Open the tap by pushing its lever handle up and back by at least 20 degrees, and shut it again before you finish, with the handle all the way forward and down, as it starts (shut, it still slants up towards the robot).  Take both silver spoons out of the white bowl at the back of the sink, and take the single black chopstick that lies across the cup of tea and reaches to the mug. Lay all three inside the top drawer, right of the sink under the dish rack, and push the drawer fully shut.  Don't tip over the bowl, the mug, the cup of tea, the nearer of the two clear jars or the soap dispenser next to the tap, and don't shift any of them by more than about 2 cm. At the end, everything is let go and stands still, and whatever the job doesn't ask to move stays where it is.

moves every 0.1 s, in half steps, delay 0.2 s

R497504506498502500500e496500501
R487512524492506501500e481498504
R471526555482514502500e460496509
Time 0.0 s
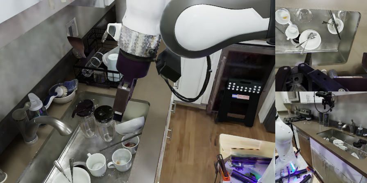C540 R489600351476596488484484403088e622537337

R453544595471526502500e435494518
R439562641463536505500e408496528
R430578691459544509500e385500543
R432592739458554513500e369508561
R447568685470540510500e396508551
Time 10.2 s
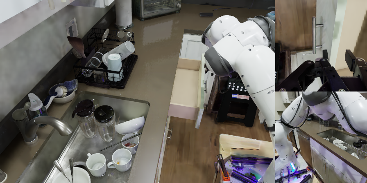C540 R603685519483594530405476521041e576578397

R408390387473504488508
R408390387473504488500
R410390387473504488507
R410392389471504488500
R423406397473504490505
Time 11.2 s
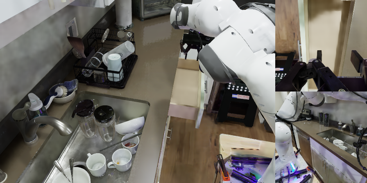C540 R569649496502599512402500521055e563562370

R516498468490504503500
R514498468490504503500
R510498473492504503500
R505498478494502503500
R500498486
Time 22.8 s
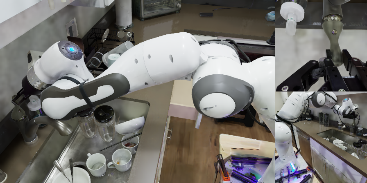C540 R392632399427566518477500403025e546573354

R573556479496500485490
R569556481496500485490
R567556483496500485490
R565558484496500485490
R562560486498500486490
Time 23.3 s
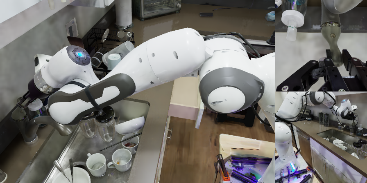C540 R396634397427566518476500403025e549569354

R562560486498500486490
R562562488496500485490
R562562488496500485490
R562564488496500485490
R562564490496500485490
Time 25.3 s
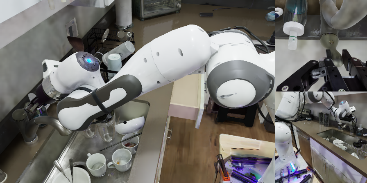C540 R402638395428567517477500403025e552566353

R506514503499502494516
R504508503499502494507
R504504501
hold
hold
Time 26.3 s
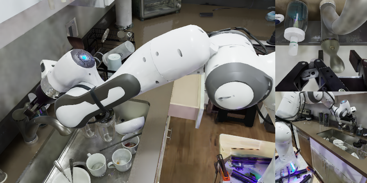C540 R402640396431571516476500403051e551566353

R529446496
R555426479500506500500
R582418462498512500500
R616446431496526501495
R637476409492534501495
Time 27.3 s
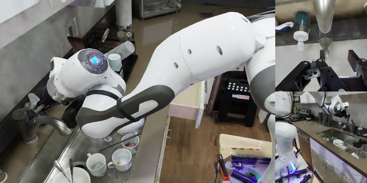C540 R420628383436570531455498411046e566551335

R593518436489526507493
R583518438489522507493
R592528429487526504500
R581528440488520502500
R591550435488532502500
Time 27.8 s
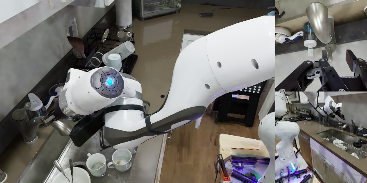C540 R433628374439568540441494420039e575547322

R600572432485544504500
R597606438487554504500
R588630447491558505500
R564652474493560505500
R547664498495560505500
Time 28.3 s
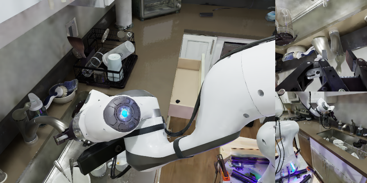C540 R448639360449572548422485439039e581549308

R521676521495556505500
R503680537497550504500
R477676553498540502500
R457668563498530502500
R436658572498520500500
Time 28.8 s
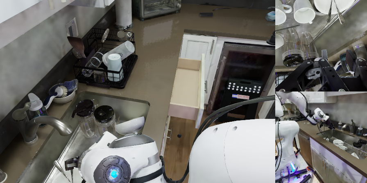C540 R454667360464572560407480468039e571564293

R421650578496512499500
R411644579496506499500
R405642580
R412632571
R419622562
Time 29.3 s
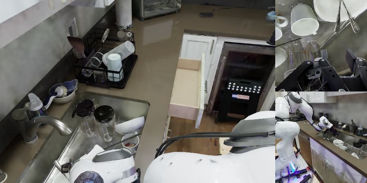C540 R442691373471572564404481478039e552584295

R442590539
R463560519496496501500
R479536505494496501500
R490524497494498501500
R496520497492498501500
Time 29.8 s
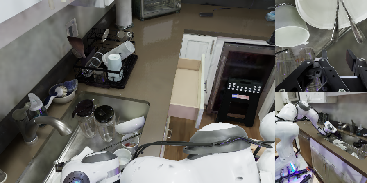C540 R433704381471571565404481477039e541597302

R500520500492498501500
R502520502492498499500
R501514504
R501508504
hold
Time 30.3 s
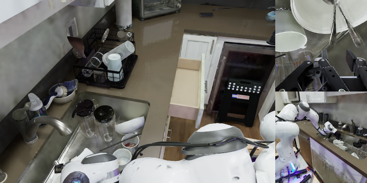C540 R432707381470572562405480478039e540599303

R501498496
R501496494
R501496494
R503496496
R504496499
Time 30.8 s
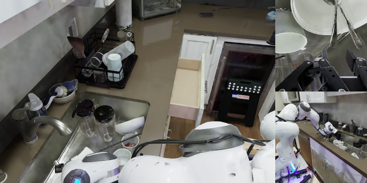C540 R432707381470573562405480477039e540599304

R504498499
R504498499
R504498499
R504498499
R506498499
R506498499
R506500499
R506500501
R506500501
R506500501
R504500501
hold
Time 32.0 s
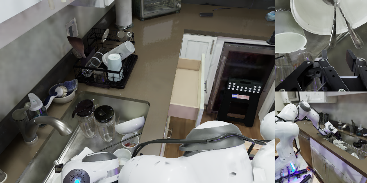C540 R432707381470573561405480477039e540598304

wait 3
R490518517
R479538534502496500500
R467560552
R453576568502492502500
R447578568501492504500
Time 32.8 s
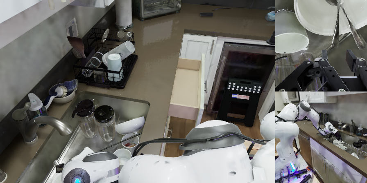C540 R433709383471574561404481478039e539600306

R446576559503492506500
R449568548503494506500
R451562536503494506500
R457552523501494506500
R461544517501494506500
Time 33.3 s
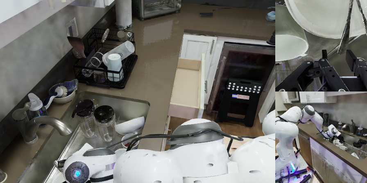C540 R429718393471574561404482477039e535607314

R468534512501494504500
R475530509501496504500
R479528505
R483526506
R483526504501496504462
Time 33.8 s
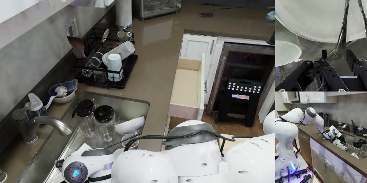C540 R426720395470573561405481476039e533612317

R485524506501496504462
R485522506502496502466
R487516504501496504476
R490508503500498502481
R496506499500498502481
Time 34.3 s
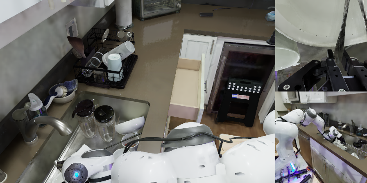C540 R425723395469573561405481475019e533614318

R500504498500500500481
R503504496
R504504497
R504502497
R504502497
R513480494
R521460491
R532436486
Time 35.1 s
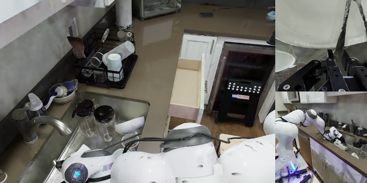C540 R423723396468573561406480474020e533615318

R543414483
R555400479
R562392474
R575392449
R588394429497502496490
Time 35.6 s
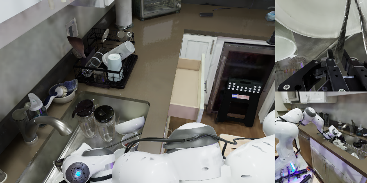C540 R425714394466571562406479473019e535609313

R601398408497502496490
R611404396495502495490
R610416404495504495490
R606426415492506497490
R587448449492506497490
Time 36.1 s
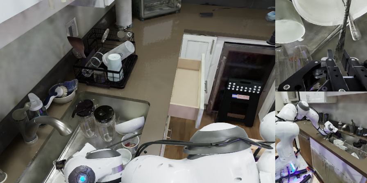C540 R434699379465570562407479471019e543596300

R570466477492508497490
R553480497492508497490
R542484505492508497490
R534484504492508497490
R530484500492506499490
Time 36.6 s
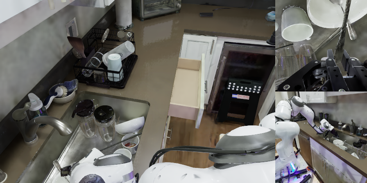C540 R441695372466570562406480471020e550588293

R527484497492506499490
R519484494494504499490
R511488491
R505492491
R501498494
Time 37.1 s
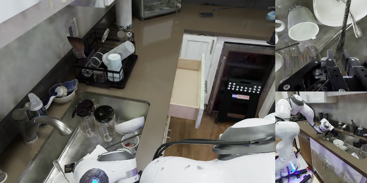C540 R445693373468573561406479475020e551585294

hold
R497502504
R495502505
R495502505
R495502505
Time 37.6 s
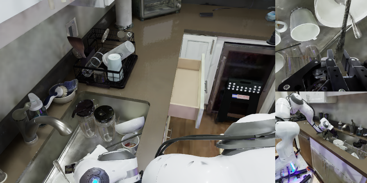C540 R445692372468573560405480475020e552583294

R495502505
R495502505
R495502505
R495502505
R495502505
R494502503
R494502501
R492500499
R494500499
R496498499
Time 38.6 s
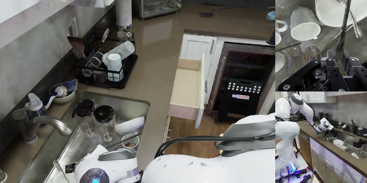C540 R445693372468573561405480475020e552584294

hold
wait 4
R526484503496502497490
R551466509492506497490
R595438517487510494490
R635416514481514491490
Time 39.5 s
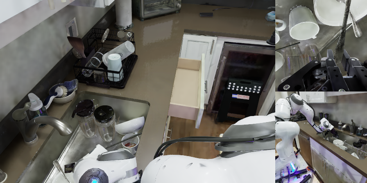C540 R445691374468572562405480475020e554581294

R666408512475516489490
R684410510470516486490
R690432525466514483490
R689450539462512483490
R675478563462510485490
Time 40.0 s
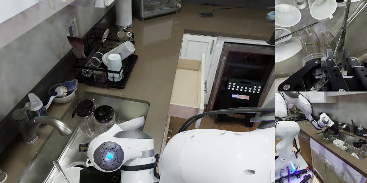C540 R466673384476575562403479488020e565567297

R661498580461510487490
R643516592463508487490
R628524600467506490490
R613528604469506492490
R604526611471504494490
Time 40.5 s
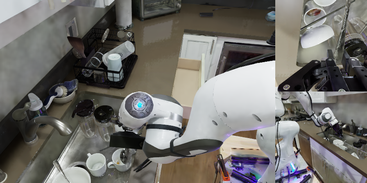C540 R493667405488583554401485501020e575551311

R598522614470504496490
R594518615472504498490
R588518614472504500490
R582514616474504501490
R580512615476502501490
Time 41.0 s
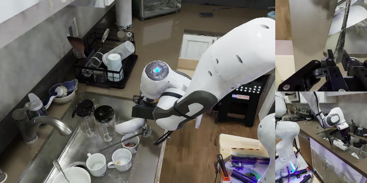C540 R515669432497589546401491512020e576546331

R582510616476502501490
R584510614478502501490
R584512612480502501490
R588518611484502502490
R590524611486500500490
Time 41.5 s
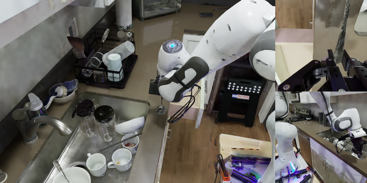C540 R534671459501593537402494518020e577546351

R596532612488500498490
R600540614488498496490
R600546616490498497490
R599548618490498497490
R591558623492498497490
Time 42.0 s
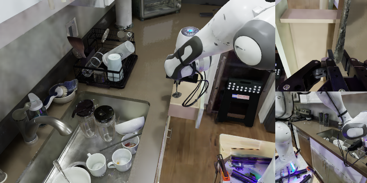C540 R556673482502595532403494522020e577551366

R582568628492498499490
R561588633492498499490
R544604637494496499490
R523622628494496499490
R509636618496494501490
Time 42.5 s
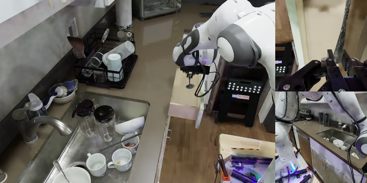C540 R575682505504595530403497524019e577563384

R496638590496494501490
R489632567497494504490
R484624542497494504490
R480616528499494504490
R480612517499496504490
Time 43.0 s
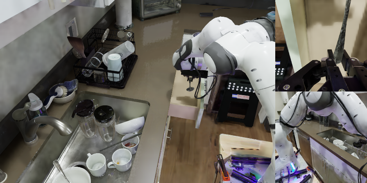C540 R579704520505596527403498524019e576582401

R480612514501496504490
R482600512501496504490
R487590510503496504490
R487576510503496504490
R487566510503496504490
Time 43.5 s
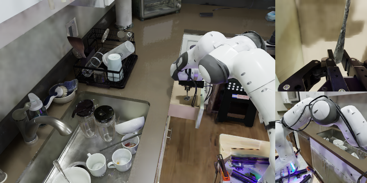C540 R578722521505596526403499524019e576595407

R487546508503496504490
R487530508503496504490
R485518506501496504514
R485510504501496504512
R486508502501496504512
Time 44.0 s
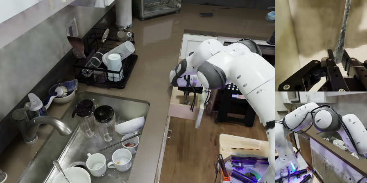C540 R579729522505596527403498524019e577602409

R488510498
R490512497
R494510499
R498506500
hold
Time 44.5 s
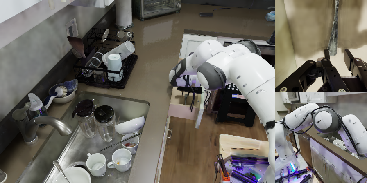C540 R577730522503596527403496522032e577602409

hold
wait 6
R500468500
R500436500
R500398498
R501368492
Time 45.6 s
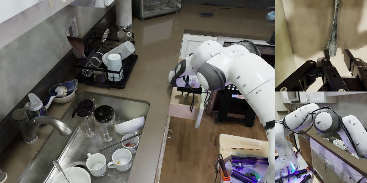C540 R577729523502596529402496522032e577601408

R501352464494500497500
R498348439492500497500
R492350406490500497500
R490354380488500496500
R483364356488500496500
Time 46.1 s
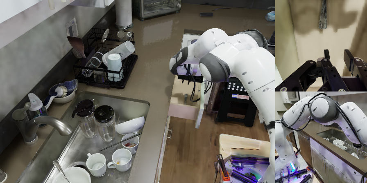C540 R575705526501595533402494521032e576587402

R479370342490500497500
R464388330492498497500
R453404322496496497500
R437430318500494498500
R427448319504492497500
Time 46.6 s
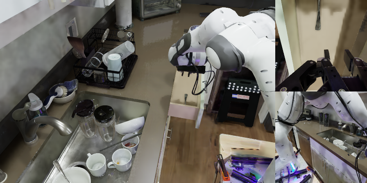C540 R567682508502595532401497517032e573566385

R423466320506490497500
R420472324508488497500
R420476330508486499505
R421478334508486499505
R419480336508486501505
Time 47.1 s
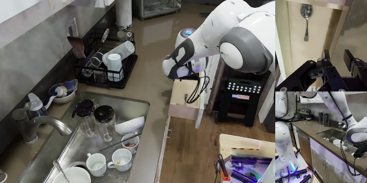C540 R549674482503592540400500506033e573553364

R418484340508484501500
R414492343508484501500
R413496349508482499500
R412502357510482497500
R413504365515480496500
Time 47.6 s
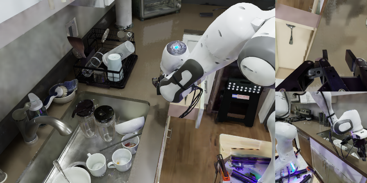C540 R529670456498588547400502493037e572548344

R413506378519480494500
R414508386521480493500
R411508393525480491500
R410510399525478491500
R406512405527478492500
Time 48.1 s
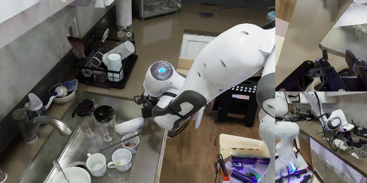C540 R507670431491584553403505475037e569551326

R399514408527476492500
R393514411529476494500
R390514413529476494500
R388516417529478496500
R384518418529478496500
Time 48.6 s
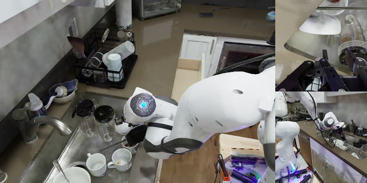C540 R486673411483577562411514458037e563561307

R379524423527480495500
R376530427525482495500
R375538435521488497500
R371544441518492498500
R367554452514496498500
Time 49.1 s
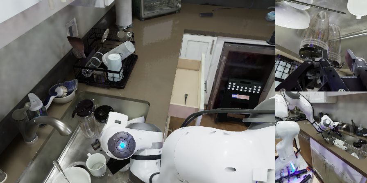C540 R463679393473569567420524444037e557576294

R362560462512498500500
R359568471508502501500
R356574477506506501500
R356576479506508503500
R352578476504508503500
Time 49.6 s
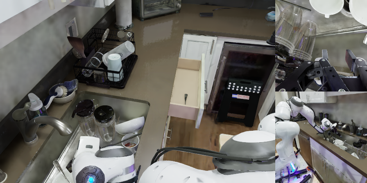C540 R439691382470566569424528441037e549594293

R364570478503506504500
R376564480503506504500
R412540490503506504500
R444520497503506504500
R467502502501506504500
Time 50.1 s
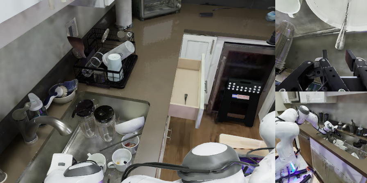C540 R418704377471565570424529442037e539611301

R484492502502506502500
R490486501502508502500
R494484501502508502500
R496486501502506502500
R497490504
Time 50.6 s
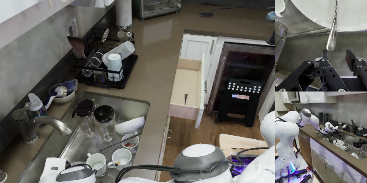C540 R415706376472565571423529443037e537616305

R499494506
R501496506
R501498504
hold
hold
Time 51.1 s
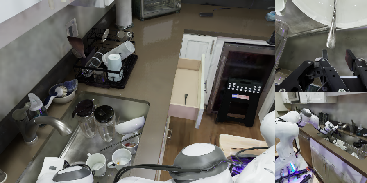C540 R414705377472564571422528444037e537616305

hold
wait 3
R494514517
R487532535
R483546550
R476556561
